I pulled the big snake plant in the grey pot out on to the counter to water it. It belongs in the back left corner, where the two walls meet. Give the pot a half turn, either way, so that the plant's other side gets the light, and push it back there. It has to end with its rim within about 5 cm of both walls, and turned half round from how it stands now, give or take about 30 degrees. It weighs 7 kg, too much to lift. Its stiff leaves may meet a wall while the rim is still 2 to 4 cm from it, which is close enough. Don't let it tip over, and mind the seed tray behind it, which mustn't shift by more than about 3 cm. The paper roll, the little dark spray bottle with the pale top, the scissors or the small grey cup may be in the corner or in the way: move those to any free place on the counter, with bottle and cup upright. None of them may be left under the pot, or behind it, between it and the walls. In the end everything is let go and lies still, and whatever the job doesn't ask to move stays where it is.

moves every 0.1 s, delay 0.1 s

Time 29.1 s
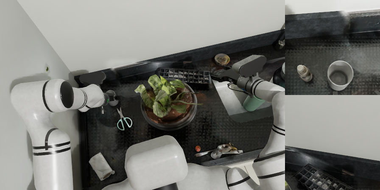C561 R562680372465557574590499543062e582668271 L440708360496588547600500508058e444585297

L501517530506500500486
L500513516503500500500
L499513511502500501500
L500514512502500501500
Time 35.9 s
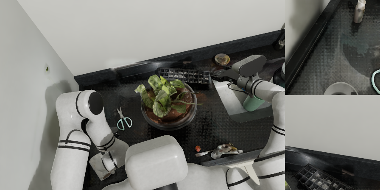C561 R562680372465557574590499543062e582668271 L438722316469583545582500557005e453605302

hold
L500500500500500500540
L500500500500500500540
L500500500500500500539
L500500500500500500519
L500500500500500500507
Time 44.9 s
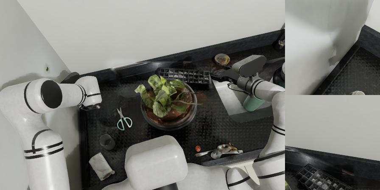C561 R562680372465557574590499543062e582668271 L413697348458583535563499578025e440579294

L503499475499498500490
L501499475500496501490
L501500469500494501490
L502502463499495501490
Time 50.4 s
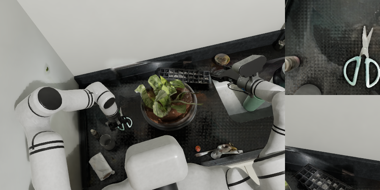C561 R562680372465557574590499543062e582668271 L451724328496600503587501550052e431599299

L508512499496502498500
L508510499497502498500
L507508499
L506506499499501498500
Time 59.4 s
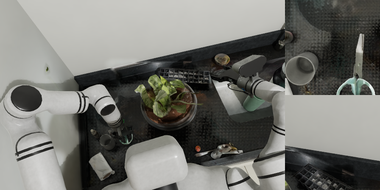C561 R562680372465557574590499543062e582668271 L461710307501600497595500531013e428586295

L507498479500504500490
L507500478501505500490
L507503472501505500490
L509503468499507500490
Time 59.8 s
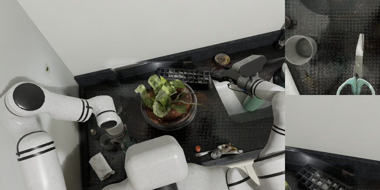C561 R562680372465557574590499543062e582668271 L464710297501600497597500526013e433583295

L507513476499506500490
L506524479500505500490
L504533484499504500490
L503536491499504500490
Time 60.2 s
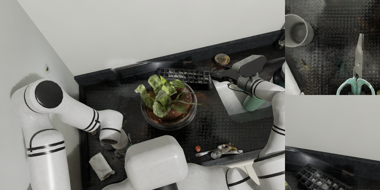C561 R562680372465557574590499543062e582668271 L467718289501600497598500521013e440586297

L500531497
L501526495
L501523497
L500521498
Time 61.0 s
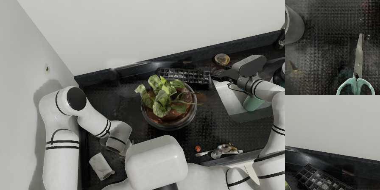C561 R562680372465557574590499543062e582668271 L467734289501600497598500520013e444602302

L500509499
L500507499
L499507500
L499507500
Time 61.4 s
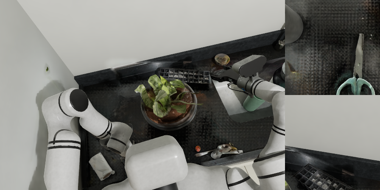C561 R562680372465557574590499543062e582668271 L467737289501600497598500520013e444605302

L499507499
L500505499
L500502500
hold
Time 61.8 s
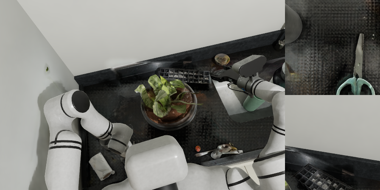C561 R562680372465557574590499543062e582668271 L467738289501600497598500520013e444606302

hold
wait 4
L500500500500500500514
L500500500500500500514
L500500500500500500512
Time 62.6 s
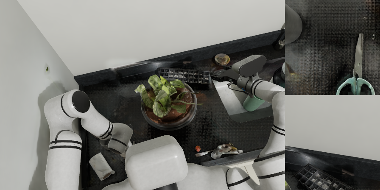C561 R562680372465557574590499543062e582668271 L467738289500600497598500520023e444606302

hold
hold
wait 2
L498486503
L497471505501501500500
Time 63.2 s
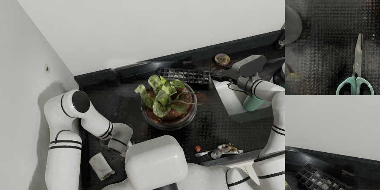C561 R562680372465557574590499543062e582668271 L467738289500600497598500520026e444605302

L494467517505504502500
L492470524507506503500
L493478521506505502500
Re507498496 L490481523506506502500
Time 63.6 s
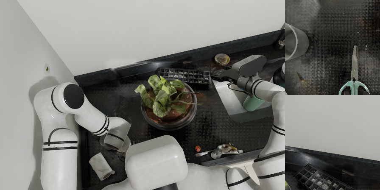C561 R562680372465557574590499543062e582668271 L464726295497600503599502513026e445592300

Re508497495 L487481527507508504500
R502500500 L487479531508508504500
L492486519505505502500
L491486519505505502500
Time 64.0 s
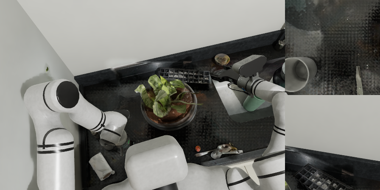C561 R562680372465558574590499543062e584668270 L459719305493599512600506504026e446585297

L489483524507507503500
L487480531508508504500
L492487519505505503500
R501503492499499500500 L493486520505504502500
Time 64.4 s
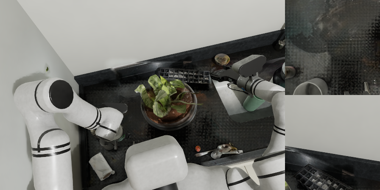C561 R562680372465557574590499543062e585668269 L454713314490597521599511495026e445580295

R501505484498498499500e509497487 L490483525507507503500
R501507480497497498500e510497485 L487479531509508504500
R502504488 L492487518505505502500
R501504488498498499500 L491487518505505502500
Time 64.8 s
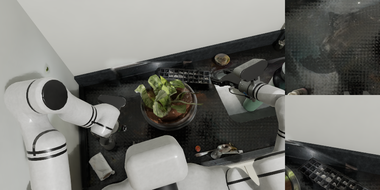C561 R562682366464560571589500545062e587667266 L450707323488595530598517487026e444576293

R500504484498497499500 L489483524506507503500
R501506481498496499500 L487479530508508504500
R502504488 L493486520506505502500
R502504488499498498500 L492486520505505502500
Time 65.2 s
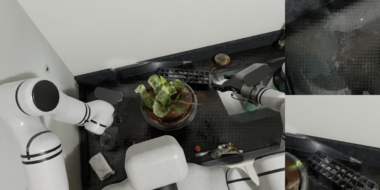C561 R563684360461562568587501549062e588667262 L446701332487591539595523479026e441573290

R501505484498497498500 L489484524506507503500
R501506480498497498500 L488479531509508503500
R501507477497496498500 L496480532508510501500
R500508474497495498500 L502482532507511500500
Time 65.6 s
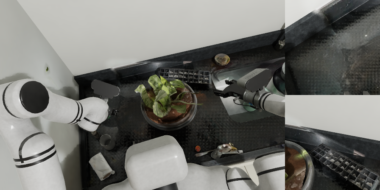C561 R563686353459565565585501552062e589666258 L443694343489587549590529469026e437571289

R501506482498497498500 L505488522505507499500
R502503492 L515494515503507496500
L528496514502510493500
L528496515501509494500
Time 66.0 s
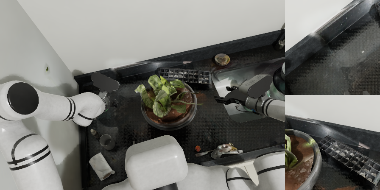C561 R563687348459566562584501554062e590666255 L449691351500584555587527458026e434571288

L527498514501508494500
L532498514501510493500
L534500512500510492500
L533499513500510492500
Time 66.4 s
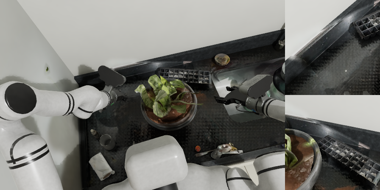C561 R563687348459567562584501554062e590666255 L461690357515582555583520448026e431574289

L535499513501511492500
L533500513501510493500
L532501512500510493500
L534500512500510493500
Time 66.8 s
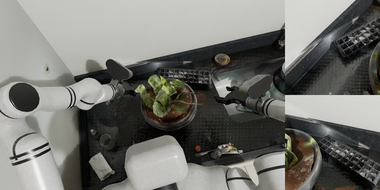C561 R563687348459567562584501554062e590666255 L475689363532579552575513435026e430579292

L534500512500510492500
L535500512500510492500
L534501512500510493500
L532500511501510493500
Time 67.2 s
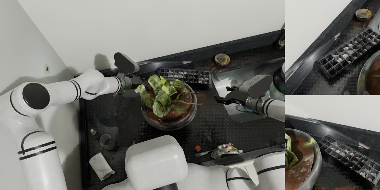C561 R563687348459567562584501554062e590666255 L489688369547574548566506425026e432586296

L521501506500507495500
L515502505499504497500
L516501505500505497500
L517500505501505497500
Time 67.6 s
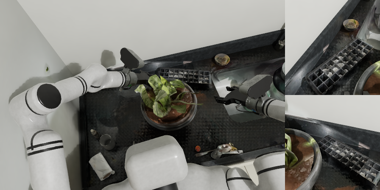C561 R563687348459567562584501554062e590666255 L496688372555571544561503420026e434591298

L513501504500504497500
L510501503500503497500
L508501502500502498500
L507502501499502499500
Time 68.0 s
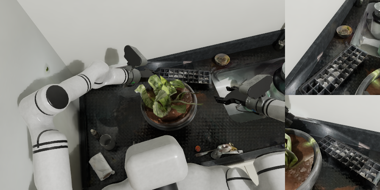C561 R563687348459567562584501554062e590666255 L501687374559569542556502417026e436596300

L506501502499502499500
L506500502500502499500
L506501501500501498500
L505501501500501498500
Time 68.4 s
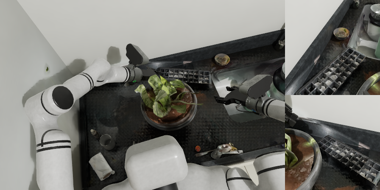C561 R563687348459567562584501554062e590666255 L504687375562568540554500416026e437598301

L503501501
hold
hold
hold
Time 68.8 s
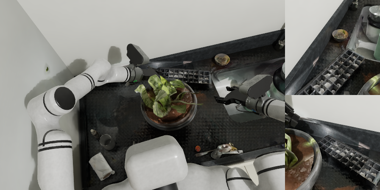C561 R563687348459567562584501554062e590666255 L504688375563567540553500415026e438599301

hold
L500502498500500500518
L500504497500500500518
L500505497500500500512
L499503499
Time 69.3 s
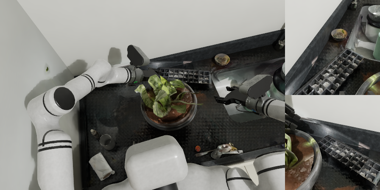C561 R563687348459567562584501554062e590666255 L505689375563567539553500415043e437600301

L500504499
L500506498
L500507498
L500504499
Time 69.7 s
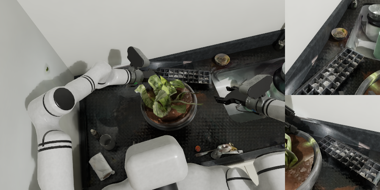C561 R563687348459567562584501554062e590666255 L504690374563567540553500415044e437601301

L500504499
L500505500
L500506500
L500504501
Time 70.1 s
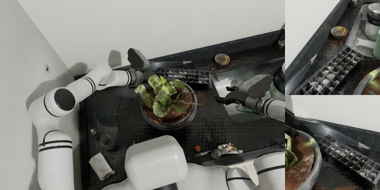C561 R563687348459567562584501554062e590666255 L505692374563567539553500415044e437602301

L500504501
L500505500
L500506499
L500506501
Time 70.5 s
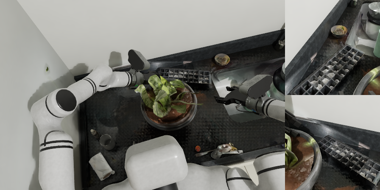C561 R563687348459567562584501554062e590666255 L505694374563567539553500415044e437604301

L500506501
L500506500
L500505500
L499505500
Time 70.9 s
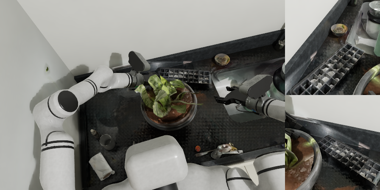C561 R563687348459567562584501554062e590666255 L505696374563567540553500415044e437606302

L500505500
L499506500
L499507499
L500500500
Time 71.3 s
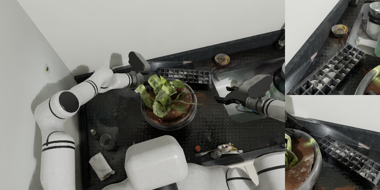C561 R563687348459567562584501554062e590666255 L505696375563566540553500415044e437607302

L500500500500500500500
hold
hold
hold
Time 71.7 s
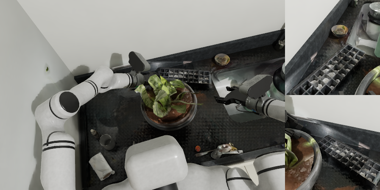C561 R563687348459567562584501554062e590666255 L505696375564566540553500415044e437607302

hold
L496498504
L492495508499500501500
L490494510
L493494510
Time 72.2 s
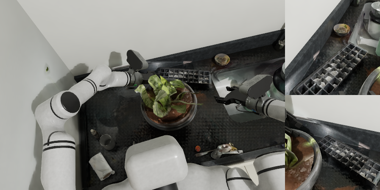C561 R563687348459567562584501554062e590666255 L503696376563567538553499415044e438608302

L491495513
L488495516
L486495518502494501500
L484495521503490502500
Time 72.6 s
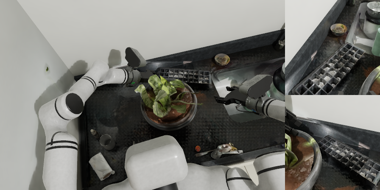C561 R563687348459567562584501554062e590666255 L502695376565567536552496415046e438608302

L477495523503487504500
L470495525503485504500
L464495527503483505500
L461496526503483505500
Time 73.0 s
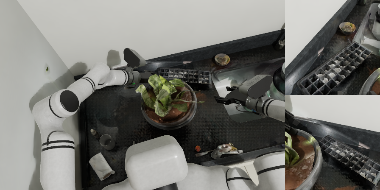C561 R563687348459567562584501554062e590666255 L498695378558569542563494423047e437604301

L462496524504483505500
L461497521503483505500
L461498519502483505500
L460498518502484506500
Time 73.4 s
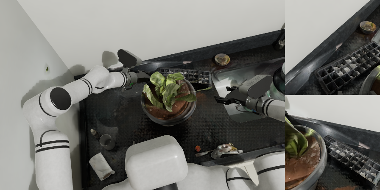C561 R563687348459567562584501554062e590666255 L492695379550571550574494433047e435599300

L458499516502484506500
L457499514502484506500
L456500512502483506500
L457500511502483506500
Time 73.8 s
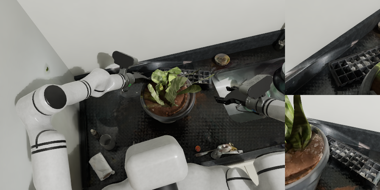C561 R563687348459567562584501554062e590666255 L485695379540573555584494446047e435594299

L457501508501483506500
L456501507501483506500
L456501504501484506500
L456502502500483506500
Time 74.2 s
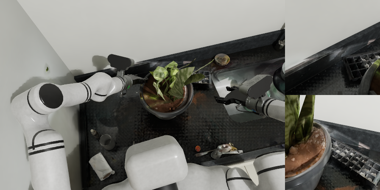C561 R563687348459567562584501554062e590666255 L477695377528575560593495463048e435590298

L456502501499483506500
L457502499499484506507
L458502496500483506500
L457503494499483506500
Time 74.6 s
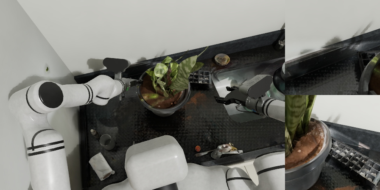C561 R563687348459567562584501554062e590666255 L472695375518577561597495478048e437587297

L458503493499483505500
L460503491498484505500
L461503489498483505500
L500500500500500500500
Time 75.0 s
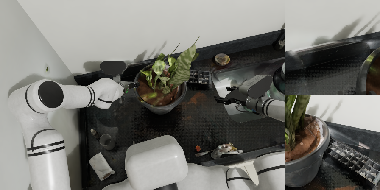C561 R563687348459567562584501554062e590666255 L467695370507579560600494496046e439584297

L500500500500500500500
L502500504499496498500
L501500502
L503499503e501501500
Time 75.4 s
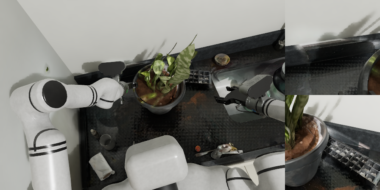C561 R563687348459567562584501554062e590666255 L466695371506580560600494497045e441584297

L502499501
hold
L499498501
L499498501
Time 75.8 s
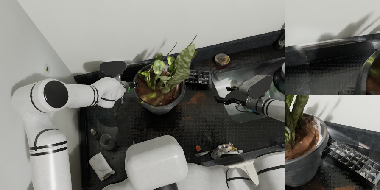C561 R563687348459567562584501554062e590666255 L467695371506580560600494497045e441584297

hold
hold
hold
L496501499500500503500
L491502498501500506500
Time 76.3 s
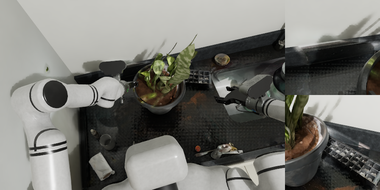C561 R563687348459567562584501554062e590666255 L466695371506580560600495497045e441584297

L490502497501501505500
L486502496
L483502497499495501500
L481502498498491502500
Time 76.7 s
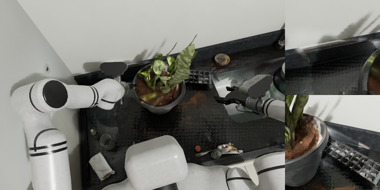C561 R563687348459567562584501554062e590666255 L465695370505579561600497496046e442583296

L479503494498489503500
L477503491498487503500
L475503487498486503500
L474503485498486504500
